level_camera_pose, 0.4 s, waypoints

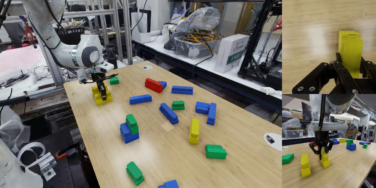R -240 471 691, 0 100 0, -43 0 90, 32. Camera 508, -3 56 83, 100 5 0
R440618423500600500457500590032

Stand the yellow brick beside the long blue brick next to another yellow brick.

R439615421500600499457500590060
